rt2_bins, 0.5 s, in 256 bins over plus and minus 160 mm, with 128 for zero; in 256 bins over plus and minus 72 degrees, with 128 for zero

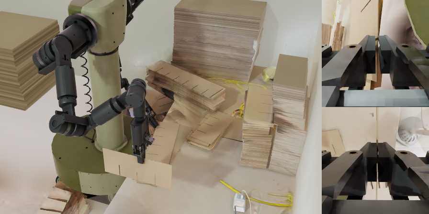R 404 -480 350, 0 0 -100, 0 -100 0, 1. L 212 171 10, 77 -44 -46, -56 -12 -82, 4. Camera 873 -1534 1388, -28 78 -56, 94 34 0

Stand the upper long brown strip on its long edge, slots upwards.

0 128 128 128 128 128 128 255 125 130 127 128 128 128 139
